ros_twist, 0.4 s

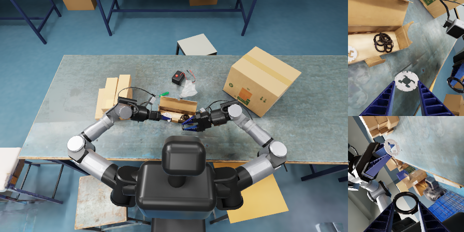R 328 -42 187, -6 93 -35, -41 -34 -85, 37. L 397 57 153, 19 -82 -54, -42 -56 71, 36. Camera -123 -6 1112, 49 2 -87, 2 -100 -2

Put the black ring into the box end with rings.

right_twist: {linear: {x: 0.026, y: -0.037, z: -0.014}, angular: {x: -0.50, y: -0.15, z: 0.03}}
right_gripper: {position: 0.026}
left_twist: {linear: {x: 0.110, y: 0.019, z: -0.048}, angular: {x: 0.72, y: 0.05, z: 0.18}}
left_gripper: {position: 0.030}
